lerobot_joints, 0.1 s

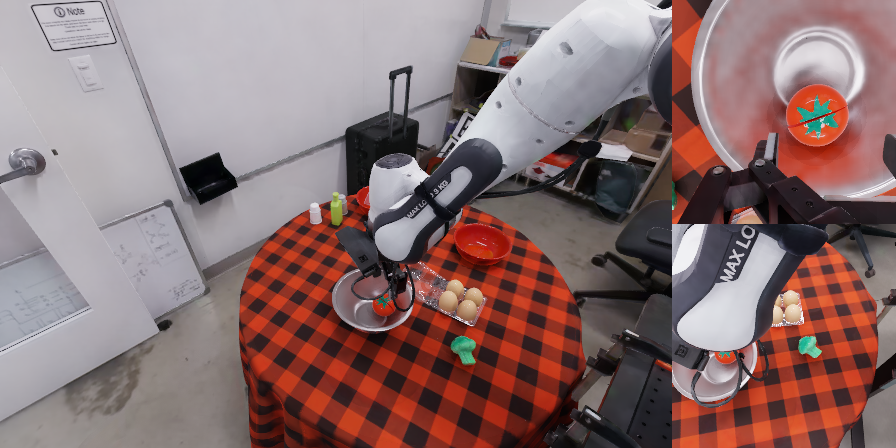R joints 8 47 -4 -104 4 151 114, 635 55 95, 1 0 -100, 93 -36 1, 76. Camera 285 512 733, 59 -52 -61, -69 -73 -4
{"j1.pos": 8.0, "j2.pos": 46.9, "j3.pos": -3.5, "j4.pos": -104.0, "j5.pos": 3.8, "j6.pos": 151.3, "j7.pos": 113.7, "grip.pos": 87}

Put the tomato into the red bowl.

{"j1.pos": 7.9, "j2.pos": 47.9, "j3.pos": -3.4, "j4.pos": -103.3, "j5.pos": 3.7, "j6.pos": 151.3, "j7.pos": 113.3, "grip.pos": 87}
